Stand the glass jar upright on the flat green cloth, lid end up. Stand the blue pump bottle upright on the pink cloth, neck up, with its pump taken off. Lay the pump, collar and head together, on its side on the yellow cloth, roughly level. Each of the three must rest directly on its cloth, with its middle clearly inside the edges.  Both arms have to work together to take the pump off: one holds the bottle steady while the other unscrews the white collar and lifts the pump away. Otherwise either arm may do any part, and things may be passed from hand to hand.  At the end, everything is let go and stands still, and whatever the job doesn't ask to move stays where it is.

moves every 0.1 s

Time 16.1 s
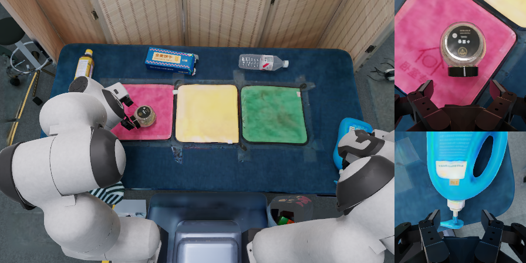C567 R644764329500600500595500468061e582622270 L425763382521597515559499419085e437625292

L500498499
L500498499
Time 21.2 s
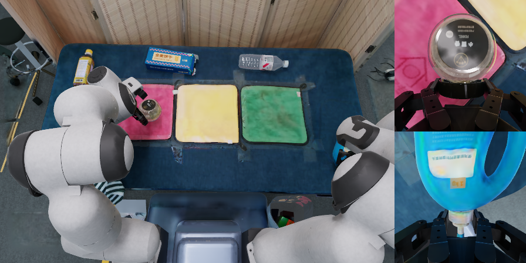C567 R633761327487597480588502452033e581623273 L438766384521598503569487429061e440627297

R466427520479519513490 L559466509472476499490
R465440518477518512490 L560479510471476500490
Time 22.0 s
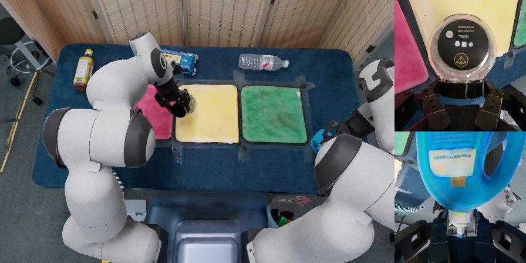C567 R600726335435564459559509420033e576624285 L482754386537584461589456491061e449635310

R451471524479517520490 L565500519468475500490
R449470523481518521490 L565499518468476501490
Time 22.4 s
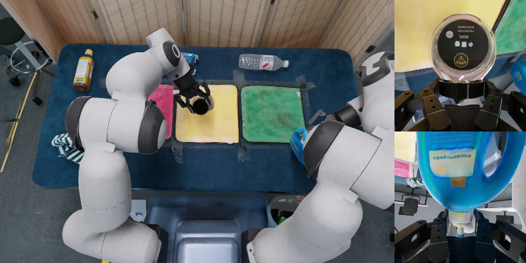C567 R582716341415538464542509410033e573627293 L503753389551569449586457527061e454645321

R450470519484516521490 L566497516468477501490
R460479514486513516490 L566497516468477500490
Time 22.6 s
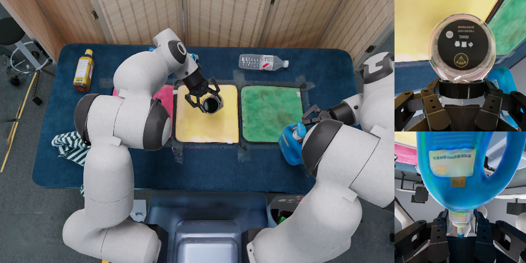C567 R575711344409527469534508406033e573627293 L514752391559561446581461544061e455650326

R470486510488510512490 L566497515468477500490
R483494506491506506490 L565497514468478500490
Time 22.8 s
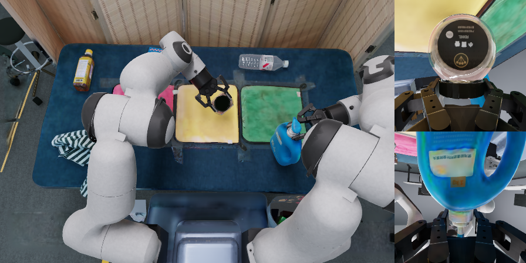C567 R571709345406520472530507405033e573627293 L525751392566552446574467559061e457654329

R491496504493503503490 L565497513467478500490
R495498504494502501490 L564498513467479500490
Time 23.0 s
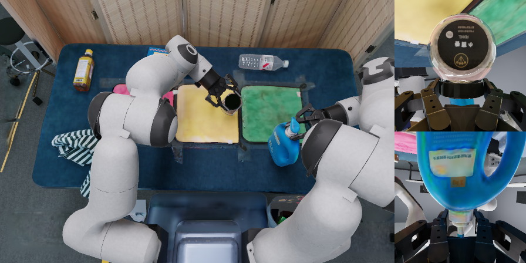C567 R570709345405518473529507404033e573627293 L535750394574542447565476572061e459658331

R496498504494502500490 L562500513467479500490
R497498505494502500490 L560507513473483500490
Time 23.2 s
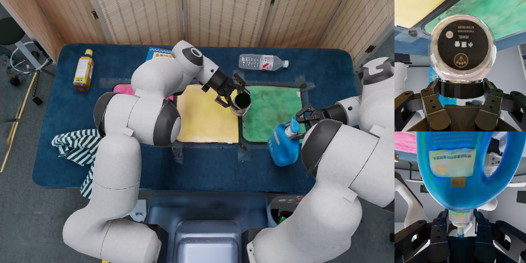C567 R570709345405518473529506404033e573627293 L543750394578535449559484579061e460661332

R497498504494501500490 L560513514479487501490
R497499503496501500490 L554521513486492502490
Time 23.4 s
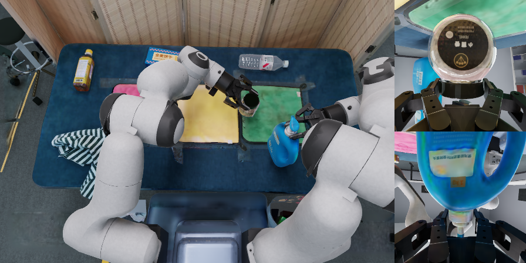C567 R569709346405517473528504404033e573627293 L554752395583529453551494586061e463665334

R498500502 L549527512491496502490
L536528512494499502490
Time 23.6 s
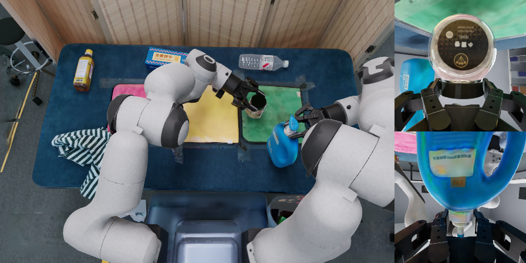C567 R569708346405516473527502404033e573627294 L561755396584528454549496587061e466670335

L526528511496500501490
L516524511496500501490
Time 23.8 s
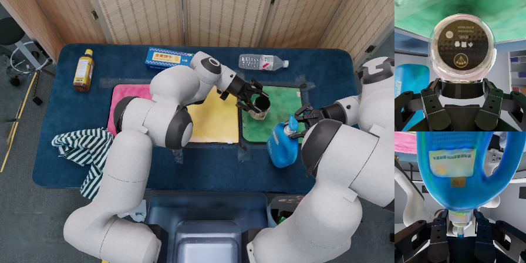C567 R569708346405516473527502404033e573627294 L565759396584528453550497587061e468674336

L511519510496499501490
L507512509496499501490
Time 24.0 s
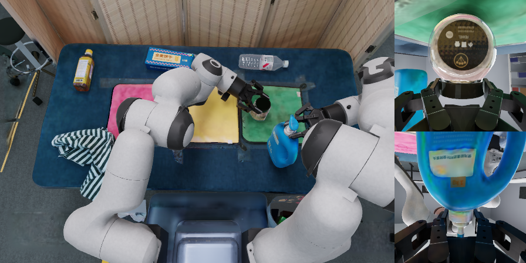C567 R569708346405516474527502404033e573627294 L566761397584528453549497587061e468677337

L505506507496499501490
L504503505496500502490
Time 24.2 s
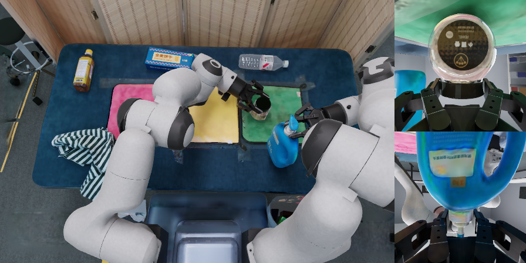C567 R569708346405516474527502404033e573627294 L566762398584527454549497587061e468678337

L503503504496500502490
L503503504496500502490
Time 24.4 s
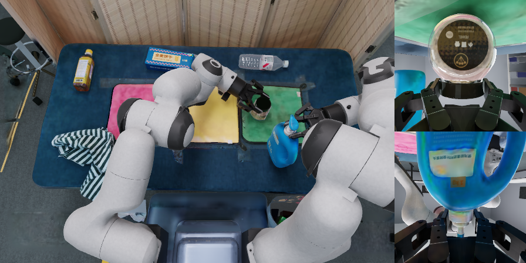C567 R569708346405516474527502404033e573627294 L566762398584527454549497587061e468678337

L503504503497500502490
L503504502497501501490
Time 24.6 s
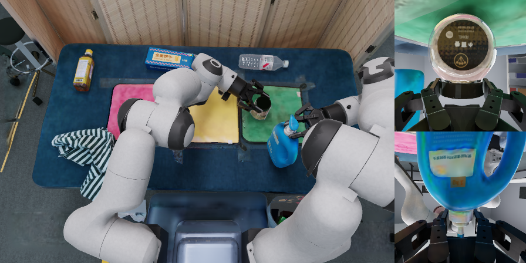C567 R569708346405516474527502404033e573627294 L566762398584527454548498588061e469678338

L502503501
L501503499
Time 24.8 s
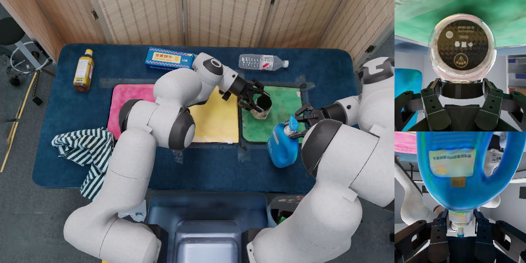C567 R569708346405516474527502404033e573627294 L567762399584527454548500588061e469680338

L499503498
L498502497
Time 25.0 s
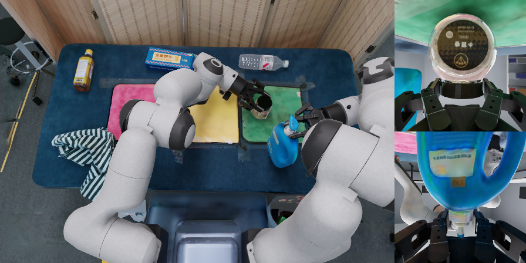C567 R569708346405516474527502404033e573627294 L568762399584526453548500588061e469681338

L498503497
L497503497
